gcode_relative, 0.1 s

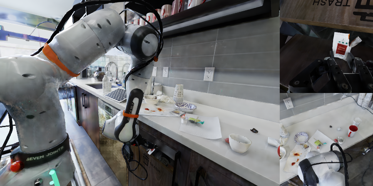R 505 0 -192, 80 -35 -49, 25 93 -26, 32. Camera 17 -424 289, 63 75 -21, 77 -64 3

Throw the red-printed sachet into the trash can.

G91 G1 X3.8 Y1.2 Z-1.5 A-0.2 B-0.8 C0.0 S0.0
